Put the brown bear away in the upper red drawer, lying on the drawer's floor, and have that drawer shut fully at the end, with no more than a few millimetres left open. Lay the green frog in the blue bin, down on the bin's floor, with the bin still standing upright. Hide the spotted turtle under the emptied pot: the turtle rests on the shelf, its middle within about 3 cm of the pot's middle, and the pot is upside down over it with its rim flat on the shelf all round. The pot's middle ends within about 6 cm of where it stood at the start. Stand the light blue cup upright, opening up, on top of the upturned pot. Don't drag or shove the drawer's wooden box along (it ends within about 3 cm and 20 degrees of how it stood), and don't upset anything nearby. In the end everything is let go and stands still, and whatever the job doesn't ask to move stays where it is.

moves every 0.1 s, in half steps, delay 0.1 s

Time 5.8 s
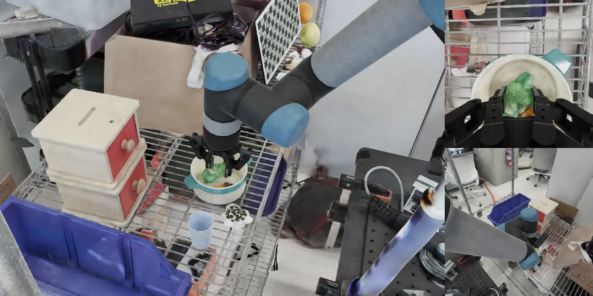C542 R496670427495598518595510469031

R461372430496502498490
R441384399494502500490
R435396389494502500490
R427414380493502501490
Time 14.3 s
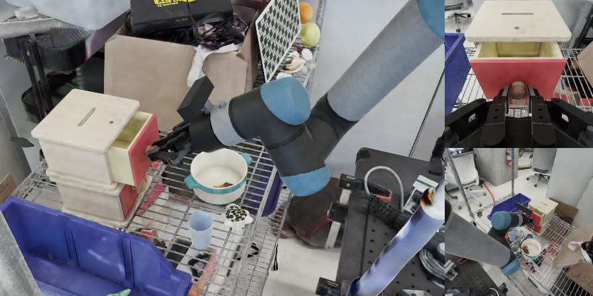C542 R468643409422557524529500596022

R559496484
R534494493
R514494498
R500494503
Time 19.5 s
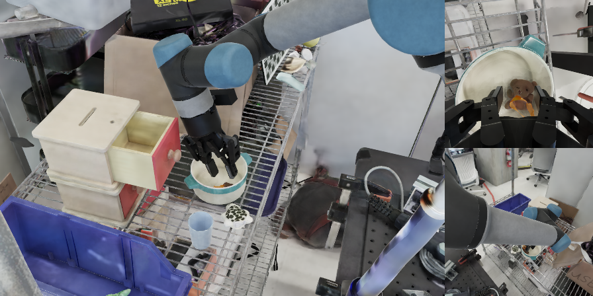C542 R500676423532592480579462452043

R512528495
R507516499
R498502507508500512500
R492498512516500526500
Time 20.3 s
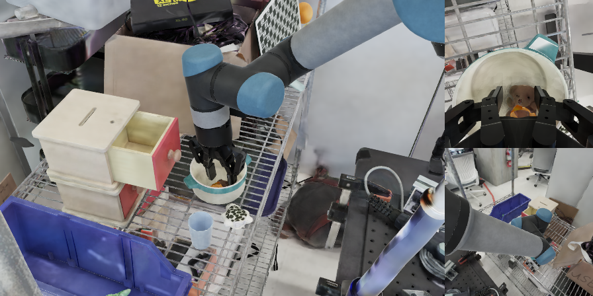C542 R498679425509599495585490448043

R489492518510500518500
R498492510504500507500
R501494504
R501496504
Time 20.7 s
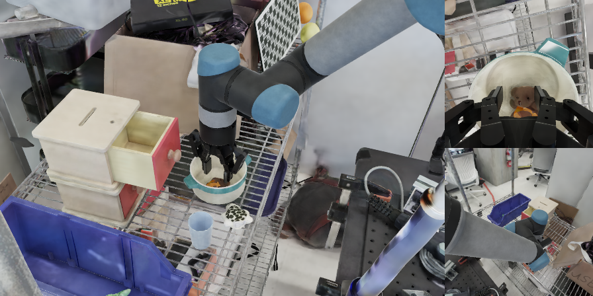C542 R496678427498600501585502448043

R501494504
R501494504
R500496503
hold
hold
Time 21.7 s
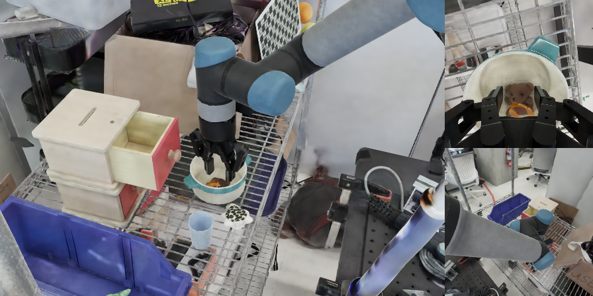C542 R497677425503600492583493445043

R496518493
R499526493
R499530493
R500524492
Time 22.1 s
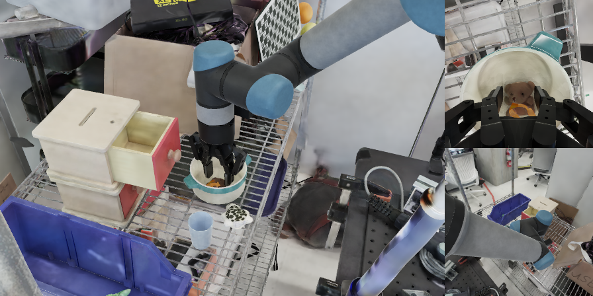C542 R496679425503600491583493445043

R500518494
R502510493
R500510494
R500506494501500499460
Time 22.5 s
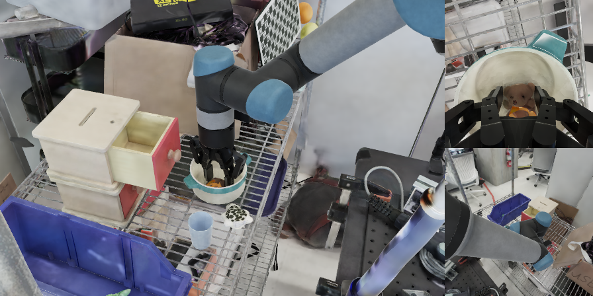C542 R496681424503600491583493445043

R499504496501500499460
R500504494500500500460
R499504496500498500469
R500504497500498500469
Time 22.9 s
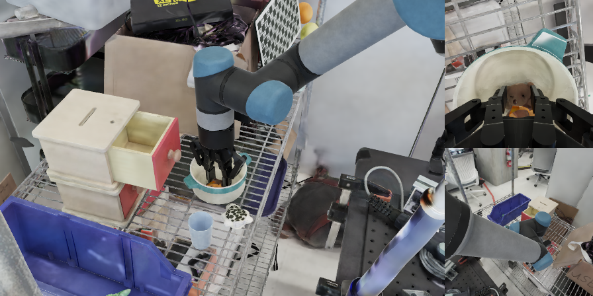C542 R496681424503600492583493445031

R500504497499500499469
R502504496
R502504496
R501504499
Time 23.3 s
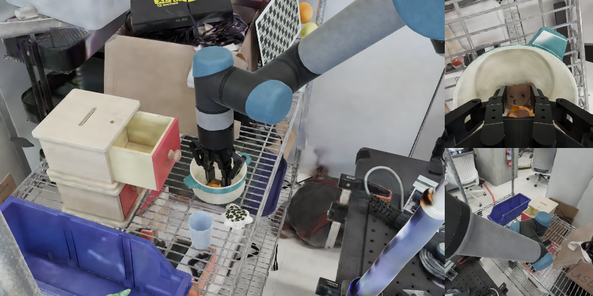C542 R496681424503600491583493445031

R501504499
R501504499
R503504497
R503504497
R501504499
R501504499
R503482497
R503460497
R509418495
R512392495500500500482
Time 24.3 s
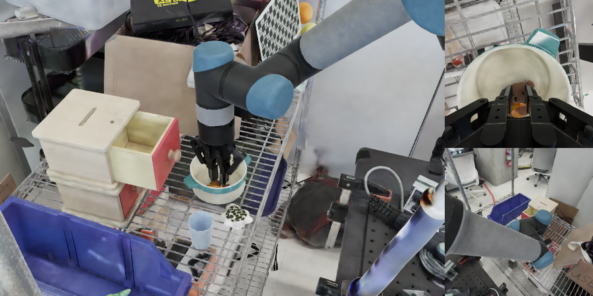C542 R497677424503600491583492445012

R516360491503506500494
R518346487503512500500
R500500500500500500500
R500500500500500500500
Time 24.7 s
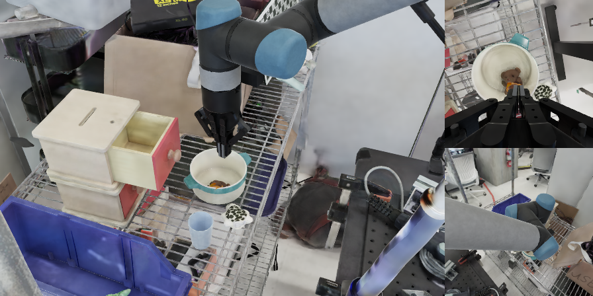C542 R499654422503600492581493442001

R499518501
R504452499
R499496501
R499496501
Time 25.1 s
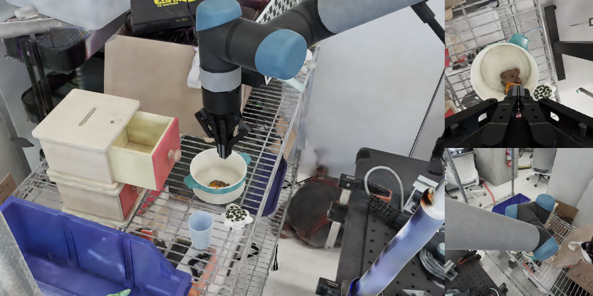C542 R499656422503600491581492442001

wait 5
R496514504496496501540
R491528508493490501540
R488544511489486502540
R487550512487484504528
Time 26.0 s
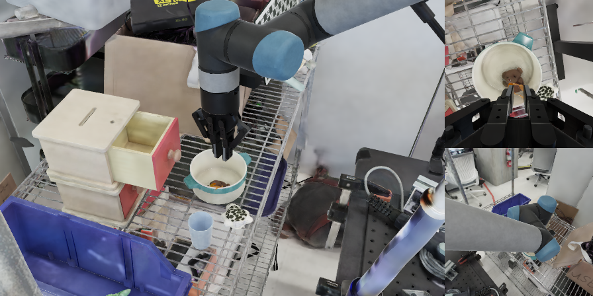C542 R498660423503599488584491447028

R489552512487486504515
R489548512487486504500
R495532507493492501500
R498516504
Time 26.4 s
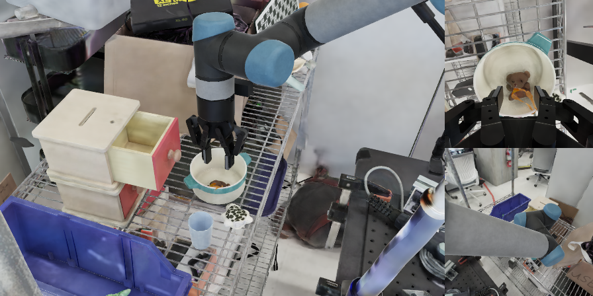C542 R495667425502598482589490455042

R503506500
R503506500
R503506500
R503506500
R501504499
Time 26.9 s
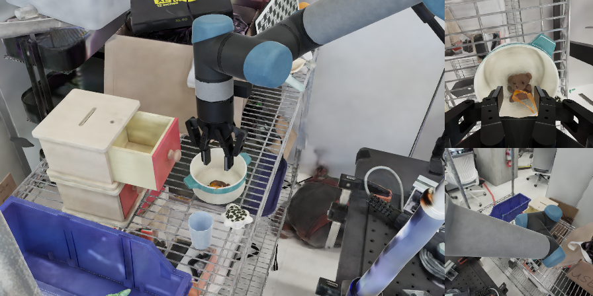C542 R496668425502598482589490455042

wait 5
R502518496500504500500
R500536492500510500500
R501544489500510500500
R499540490
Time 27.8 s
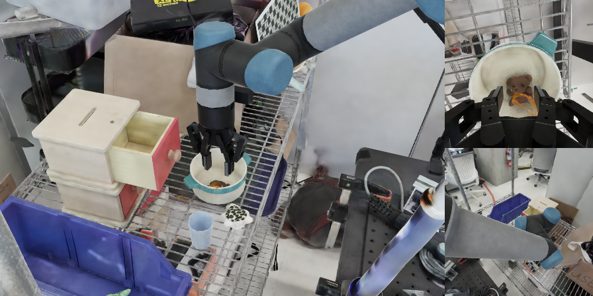C542 R496673424501598481586489451042

R500534492
R499534490
R499530490
R498530491
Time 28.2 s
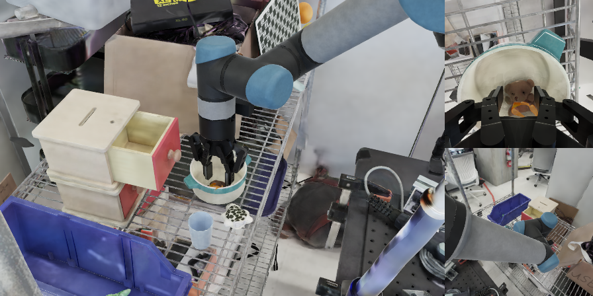C542 R496679423501598481586490450042

R499520493
R497512494
R497504494
R497502494
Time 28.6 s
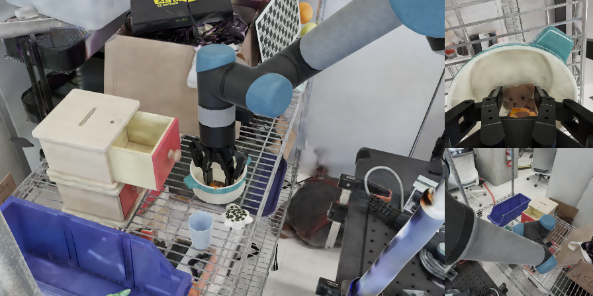C542 R496682422501598481586489450042

R499500496
R497500497
hold
hold
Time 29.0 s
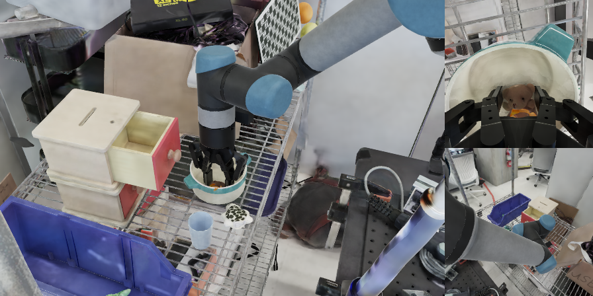C542 R496682422501598481586489450042

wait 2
R500498500500500500460
R500498500500500500460
R500498500500500500460
R500496500500500500467
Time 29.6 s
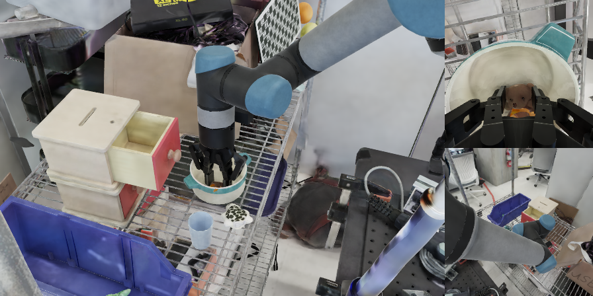C542 R496682422501598481586489451033

R500496500500500500467
R500496500500500500467
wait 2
R499476501
R499456501
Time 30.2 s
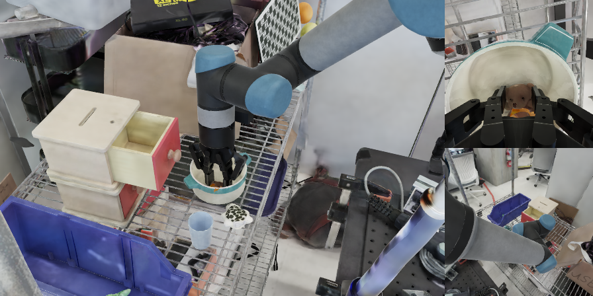C542 R496681422502598481586489451033

R499426501
R500414500
R496380498501504501490
R493360498501508501490
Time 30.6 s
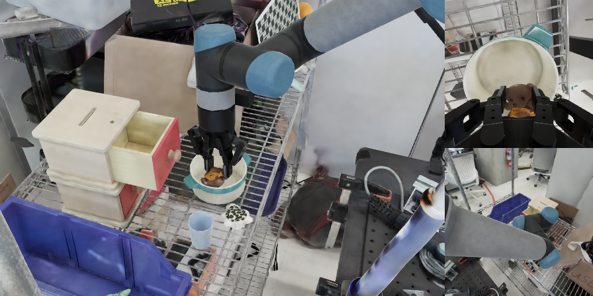C542 R496666422502598481586489450033

R483340496504518499490
R478338493504526496490
R464338487506542495490
R455342484507554493490
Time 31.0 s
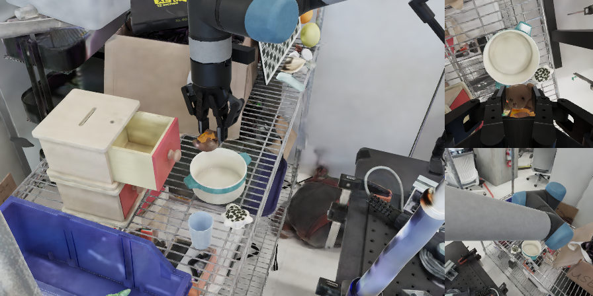C542 R493640421501599483579489440033

R439354477510574491490
R429362472513588488490
R419392468515600489490
R415416466515604492490
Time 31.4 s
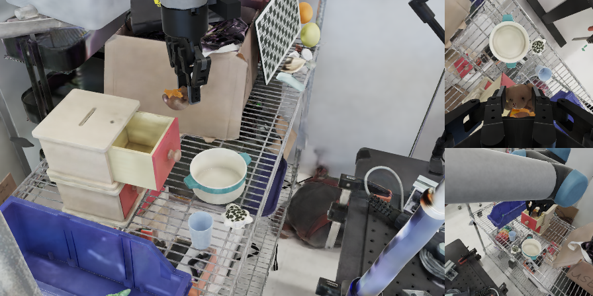C542 R480610415500600491533492406033

R418490469514600495490
R422544471513596496490
R449610482507564496490
R472632490504536496490
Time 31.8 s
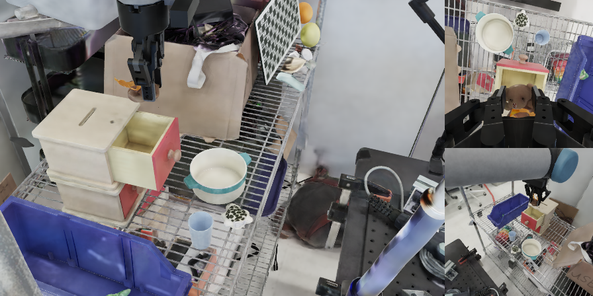C542 R466614410499600500474499403033

R493632498501508499490
R497614500
R501590501
R501578501
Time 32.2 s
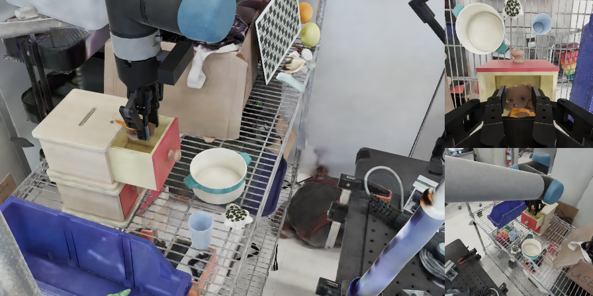C542 R464634409499600500471500404033

R504546502
R504524502
R504510502
R501508501
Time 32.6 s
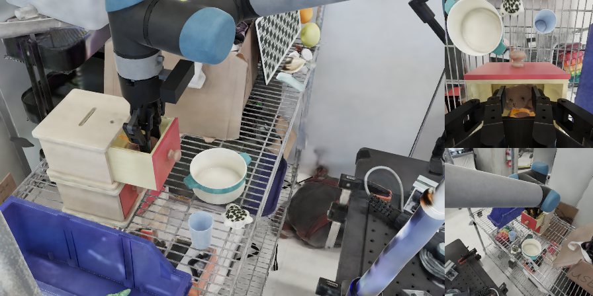C542 R464639409499600500471500404033

R501508501
R501506501
R501504501
hold
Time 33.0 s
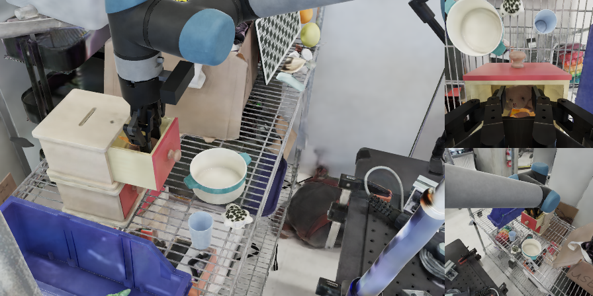C542 R465640409500600500471500404033

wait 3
R501500501500500500514
R501498501500500500512
R501498501500500500512
R500498500500500500507
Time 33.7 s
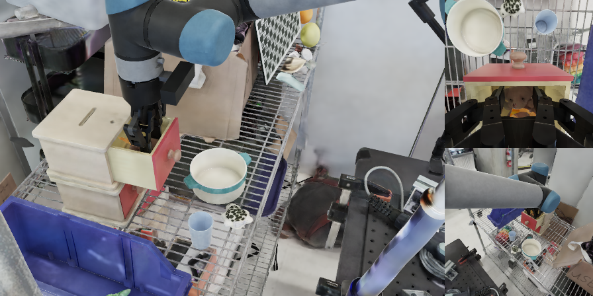C542 R465640410500600500471500404045

hold
hold
hold
hold
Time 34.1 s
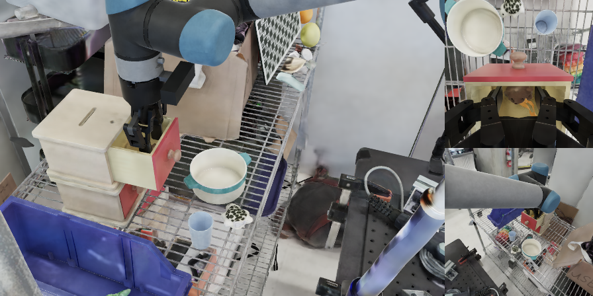C542 R465640410500600500471500404044

R497490500
R494482503501500504500
R488480505504500507500
R484482506508500509500
R484488512511500509460
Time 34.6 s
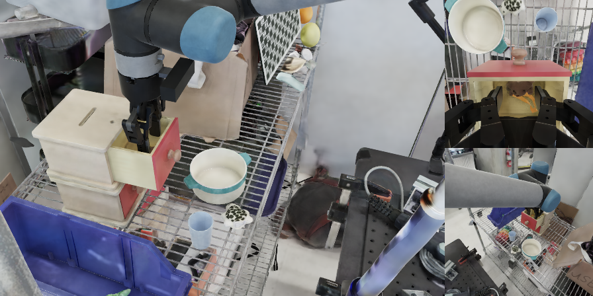C542 R463638411497600502471501404044

R482490516514500512460
R483498520515500513460
R483502523515500513472
R488504516512498511488
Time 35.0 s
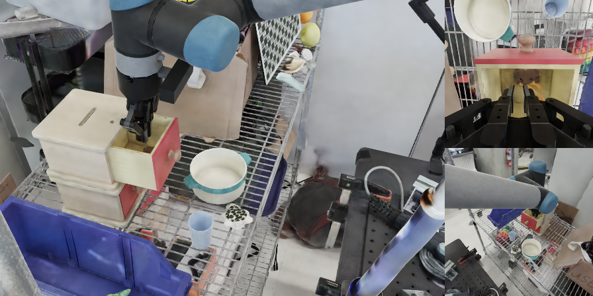C542 R461637414490599510471507405008

R491504511508498506500
R497502503
hold
R499500496
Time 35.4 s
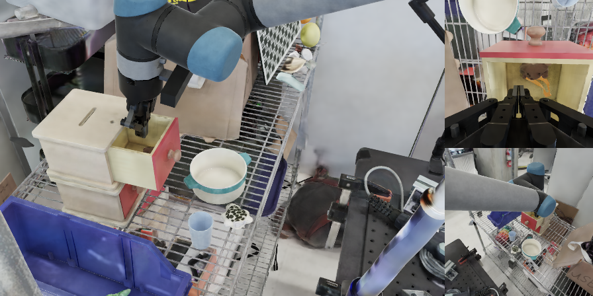C542 R459638417487598515471510405001

R499500496
R499500496
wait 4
R514502501509502489499
R528502504520502477499
R535510506527504473499
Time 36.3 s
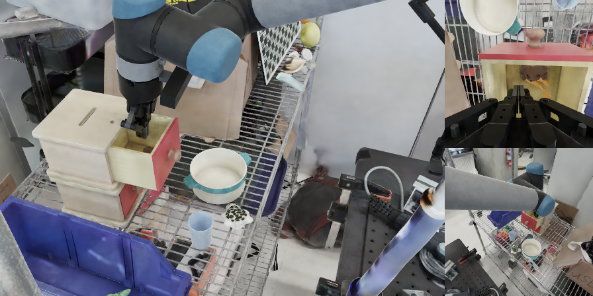C542 R462638416493598520471517406001

R531520504527504473499
R518526502516504485499
R508524500506502492499
R498516491490500504499
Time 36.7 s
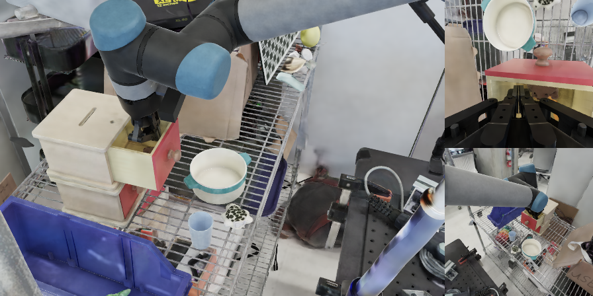C542 R466640417504595531472531409001

R494510484480500505499
R491506478473500509499
R490502477470500508499
R490500477470500508499
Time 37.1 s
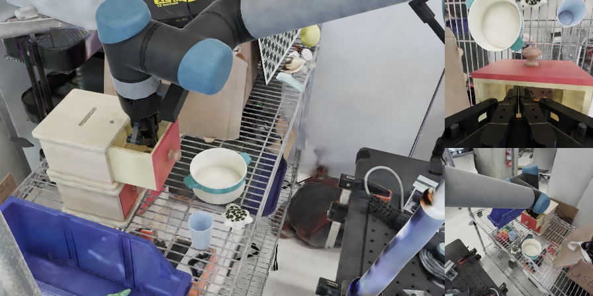C542 R464643413500599517471516406001

R488498475471500504499
R488496478474500504499
R488498478477500505499
R493486493487502501499
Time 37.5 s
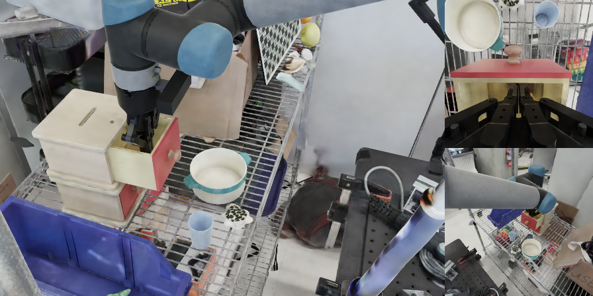C542 R462642408497600502471501404001

R495472507497502497499
R498452518503500494540
R499444520503500494540
R498442518502500496540
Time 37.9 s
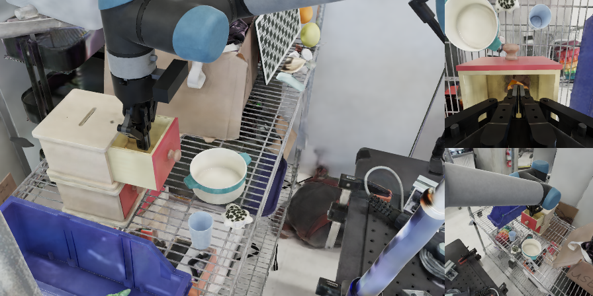C542 R461637408499600499471499404008

R498446515501500499527
R497466511500500500514
R500482508
R500494506
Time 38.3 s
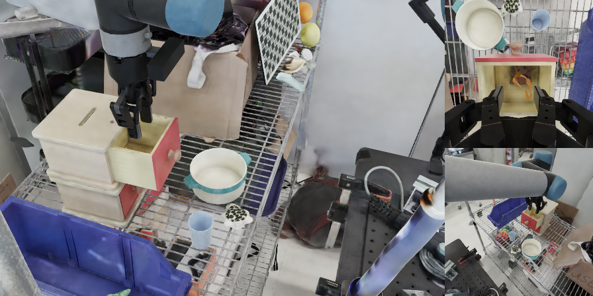C542 R461629410500600500471500404042

R501498504
R500498506
R500498506
R501498504
hold
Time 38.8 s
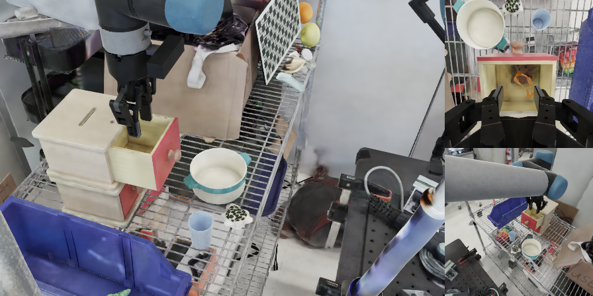C542 R461628411500600500471500404042

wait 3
R501478499
R504456499501500501500
R534428490507500523500
R563418480513500545500
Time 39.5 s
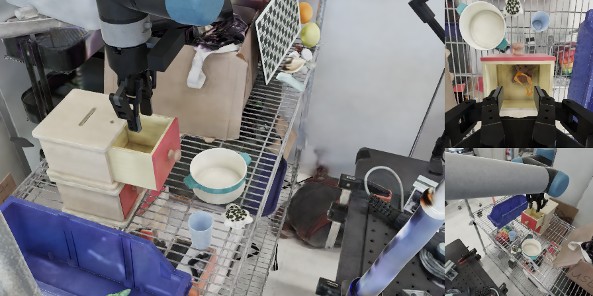C542 R462624410499600500471500404042

R591464472520500563500
R565498479516500548500
R570538479516500550500
R547522487511500536500
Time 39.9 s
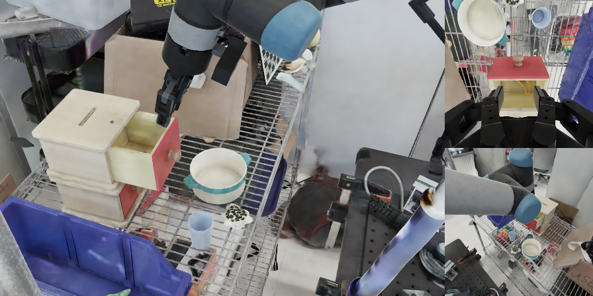C542 R476619406464593511471500404042

R539568489511500536500
R504600499510500529500
R494606503506500522500
R484570503502500511500
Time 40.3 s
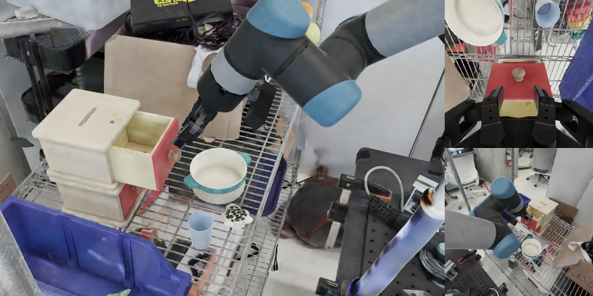C542 R480635405446582517471500404042

R463534512
R447524516
R434510519
R434506517
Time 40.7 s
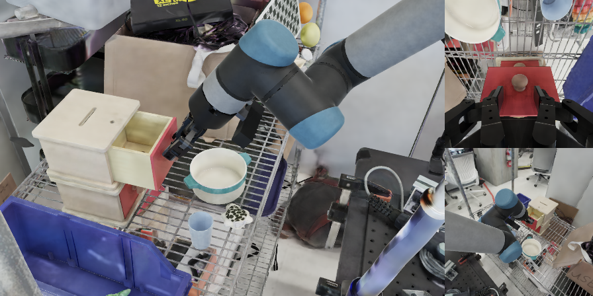C542 R474639407445582517471500404042

R431504516
R431504516
R436506515
R441506513
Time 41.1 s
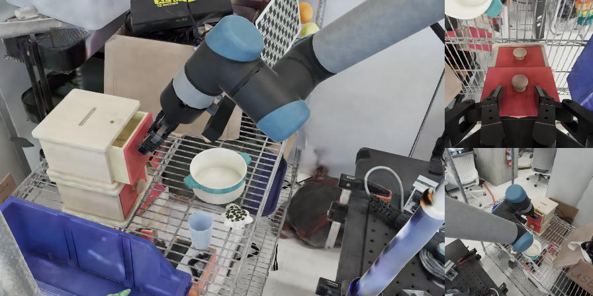C542 R460639412445582517471500404042

R459506508
R471506504
R482506501
R480506502
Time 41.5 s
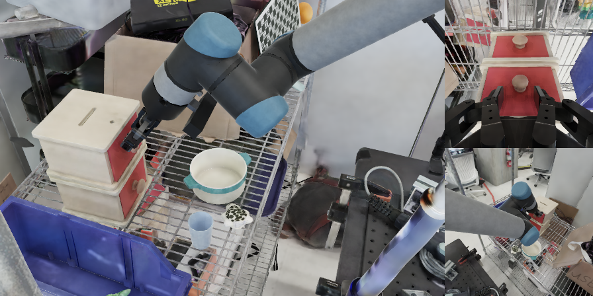C542 R454639414445582517471500404042

R487504498
R493504498
R497506494
R499504496
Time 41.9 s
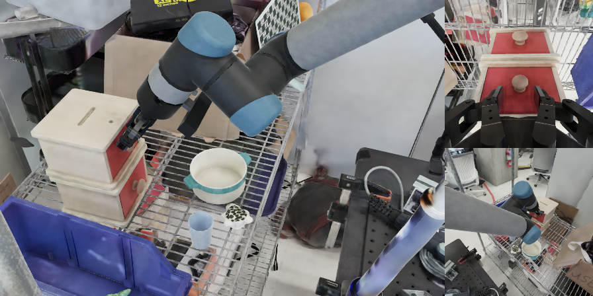C542 R453639414445582517471500404042

R499506496
R499506496
R499504499
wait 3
R519490494
R539480486
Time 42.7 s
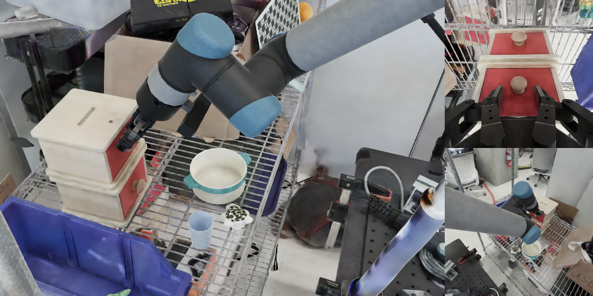C542 R453639413445582517471500404042

R581490494512470484493
R607506505521442470493
R621524517530418459493
R615528520530416459500
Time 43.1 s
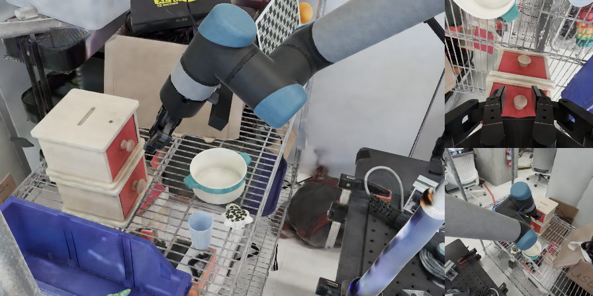C542 R470640413454588511501512401035

R609536525529412458500
R608536527526410457500
R606540528519408461500
R606540528510406464500
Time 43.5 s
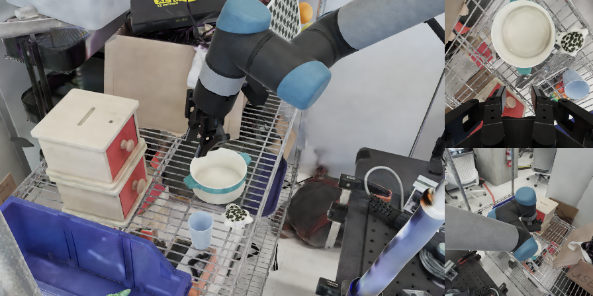C542 R487647416473596506552520417035

R605544526504406466500
R602546526504408466500
R578544521504430475500
R556542514504452480500
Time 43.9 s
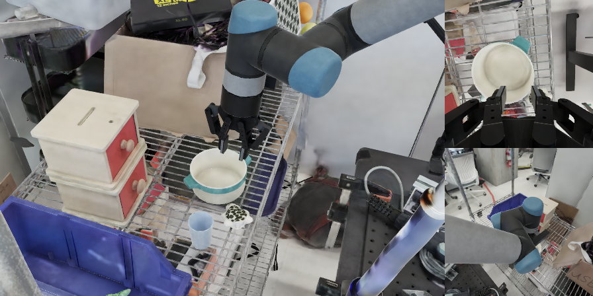C542 R507657421495600500594505467035

R527526506502478490500
R514510504502492496500
hold
hold
